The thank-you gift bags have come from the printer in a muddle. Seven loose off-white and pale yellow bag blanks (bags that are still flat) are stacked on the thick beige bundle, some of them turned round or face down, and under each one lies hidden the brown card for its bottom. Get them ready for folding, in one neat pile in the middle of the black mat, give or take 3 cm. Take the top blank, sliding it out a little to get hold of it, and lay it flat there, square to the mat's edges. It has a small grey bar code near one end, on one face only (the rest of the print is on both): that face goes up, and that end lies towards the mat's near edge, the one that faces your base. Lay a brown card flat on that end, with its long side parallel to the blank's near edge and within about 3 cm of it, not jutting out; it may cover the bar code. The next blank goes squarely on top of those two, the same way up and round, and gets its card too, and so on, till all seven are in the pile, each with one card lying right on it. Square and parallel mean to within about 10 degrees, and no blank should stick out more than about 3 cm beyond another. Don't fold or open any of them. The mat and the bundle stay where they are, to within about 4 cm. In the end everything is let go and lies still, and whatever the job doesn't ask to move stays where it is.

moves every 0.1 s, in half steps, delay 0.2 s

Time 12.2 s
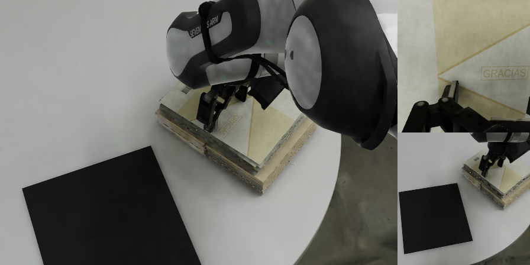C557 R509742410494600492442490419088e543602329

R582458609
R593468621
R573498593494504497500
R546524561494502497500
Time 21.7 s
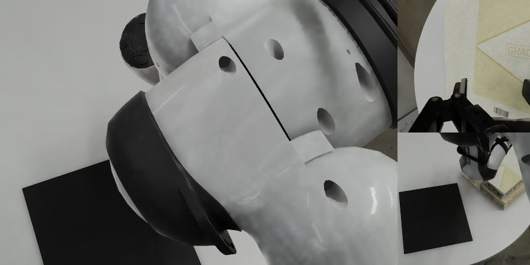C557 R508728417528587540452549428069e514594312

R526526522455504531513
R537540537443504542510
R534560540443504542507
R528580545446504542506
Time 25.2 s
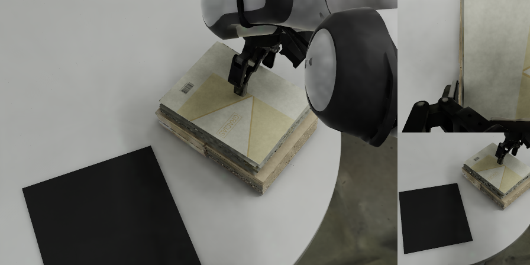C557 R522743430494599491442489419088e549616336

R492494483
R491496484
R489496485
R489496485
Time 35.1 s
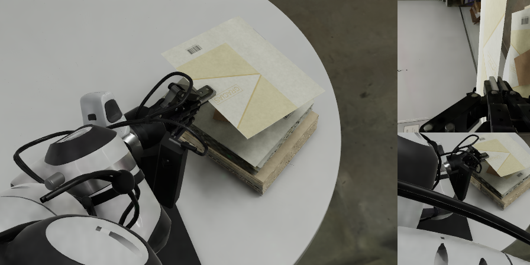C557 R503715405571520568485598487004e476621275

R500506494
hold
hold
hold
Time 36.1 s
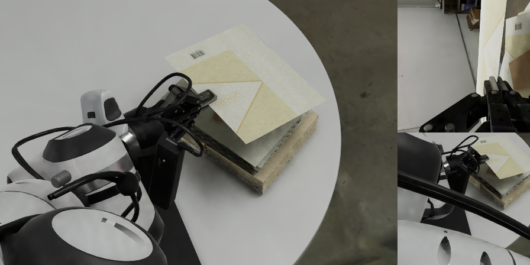C557 R503716404573524564481597485004e478620278

R316396531478572618496
R314402525488580620496
R323446503506590604496
R331496482518602584496
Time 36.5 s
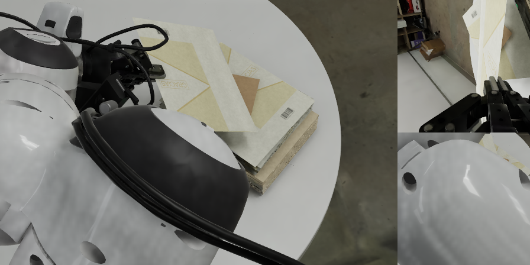C557 R480704408567565537434574490004e487606289

R334542468529620566496
R337566465535634555496
R365572475535640547496
R390568484531642542496
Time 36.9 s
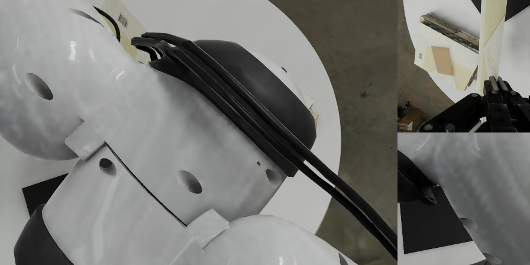C557 R456695404539591512413532538004e494602299

R437558493519634545496
R472546499511628550496
R500536500502622555496
R523530490493620561496
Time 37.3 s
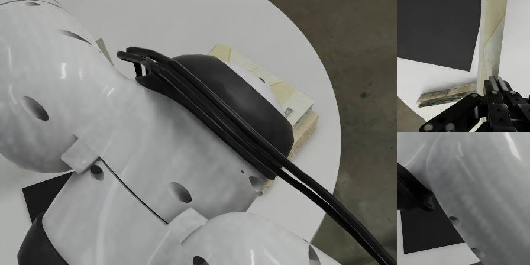C557 R439703400518598502454507589004e493609302

R536524472479616560496
R543522455471614560496
R549522444463608548496
R555526438457604539496
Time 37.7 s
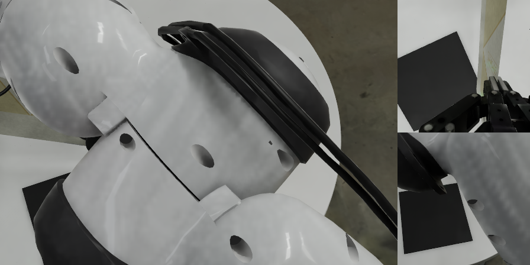C557 R438706402484599495509506599004e498602304

R571534415451598526496
R583544396444594516496
R606556367439582508496
R621562348433572502496
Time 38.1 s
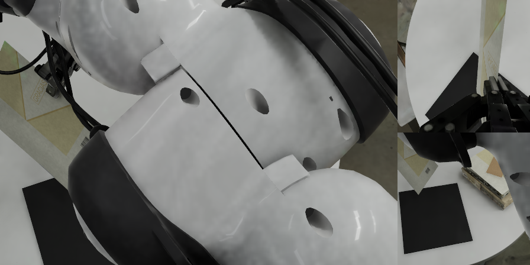C557 R444708396458590488550534579004e506593305

R618562350439558496496
R609560361445546494496
R577558401463532493496
R551558434476522492496
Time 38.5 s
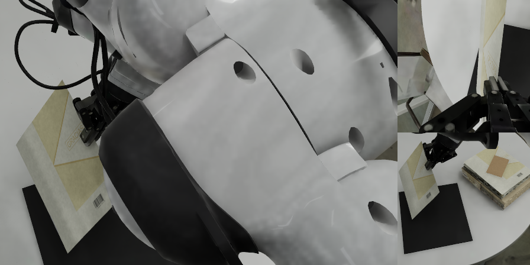C557 R458716378449582477568556547004e512587305

R530554459486514491496
R522554474492510491496
R520548484493508490496
R525544488496508490496
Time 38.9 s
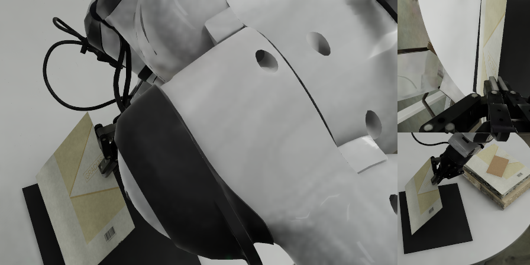C557 R463721370446579472571561535004e514586305

R526540493496508490496
R526536495496508490496
R526534495496508490496
R526534495496508490496
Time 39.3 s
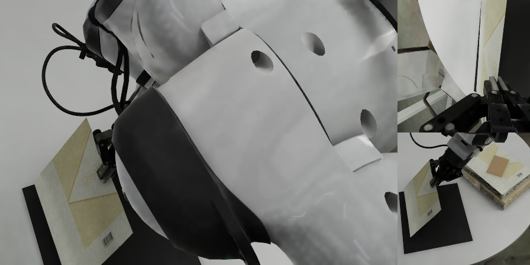C557 R462723368446579471571561534004e513587306

R523532495498508491496
R519524496499506493496
R510512496
hold
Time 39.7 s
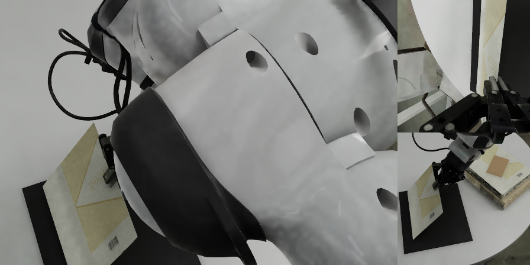C557 R465726368447580471574560531004e513588306

R500494500
R497494500
R497494500
R496494498
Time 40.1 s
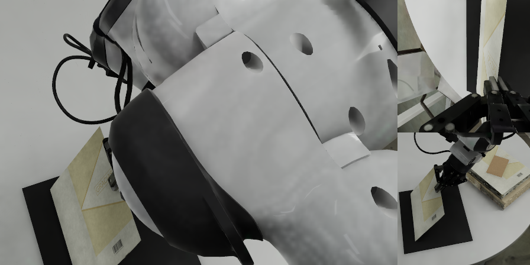C557 R466728368448581471575559530004e513589307

R499492499
R499494499
R500494500
R501496499
R504498499
R504500499
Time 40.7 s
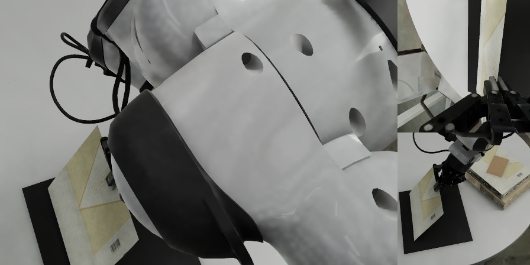C557 R465727368448581472575559531004e512588306

R504500499
hold
hold
hold
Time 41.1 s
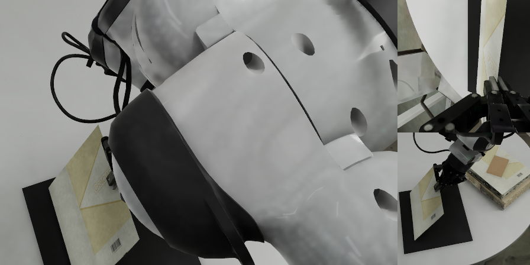C557 R466727368448581472575559530004e513588306

hold
R500504497
R500508497
R503514500
R504518502
R518534511500498500514
R533550518
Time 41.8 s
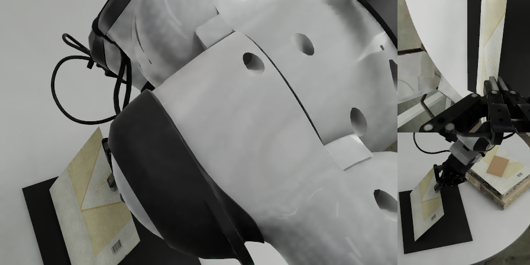C557 R466727367448581472575559530004e513588306

R546576526501498501519
R554594532501498501509
R547604533503498503509
R535606535
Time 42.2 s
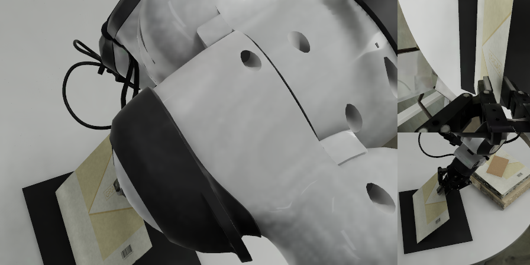C557 R471732368449581471576558530021e513590308

R517600530
R505594526
R499572525
R499554525
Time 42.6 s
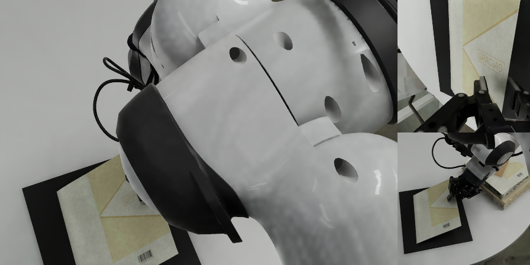C557 R479744370449581472576558529027e512598314

R509526530
R518506535
R520470533503498503500
R520440528503496500500
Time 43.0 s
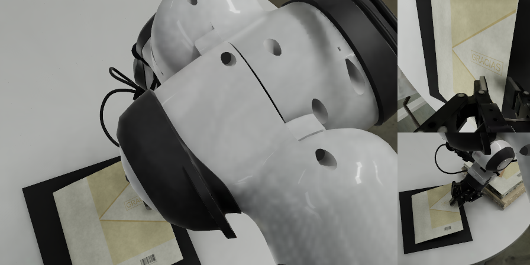C557 R480749371450582472577557530027e512602317

R516424523509488495509
R514414515513480488509
R526428525533448489524
R541446541551418488518
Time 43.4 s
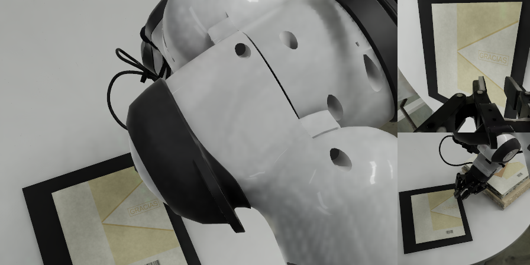C557 R483743377451584475577555534033e514599316

R554468559561390492525
R565482570564376493516
R568492573558374492513
R564496575551376491505
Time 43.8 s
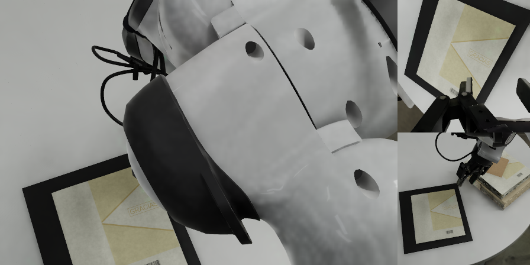C557 R488733385465592482558537573061e514592311

R558498577543378490500
R555498580539378489500
R555502583533376489500
R553508584530374488500
